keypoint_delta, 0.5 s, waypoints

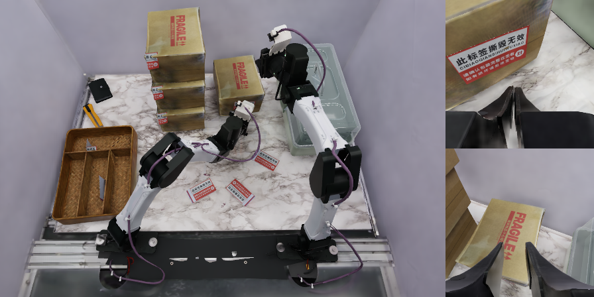R 136 686 691, -41 18 89, 91 -2 42, 25. L 94 925 618, 42 19 89, 90 3 -43, 0. Camera 982, 1 89 46, 100 -1 0

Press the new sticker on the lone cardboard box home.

R500502501496502498504502502 L500481496501489501501490501
